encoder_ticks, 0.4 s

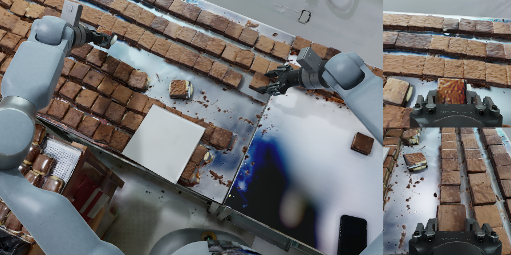R joints -141 -47 97 75 68 -24 -42, 623 -112 69, 23 57 -79, 93 -38 -1, 52. L joints 128 47 -66 -53 -109 32 21, 744 425 81, 56 -15 -82, -27 -96 -1, 54. Camera 110 66 1070, 32 3 -95, 9 -100 0
448,1514,3148,2896,2821,1769,1573,52,3507,2585,1294,1445,810,2415,2287,54

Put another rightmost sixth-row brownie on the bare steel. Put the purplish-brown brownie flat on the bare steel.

484,1624,3105,2955,2781,1816,1531,51,3382,2546,1323,1138,729,2387,2093,52
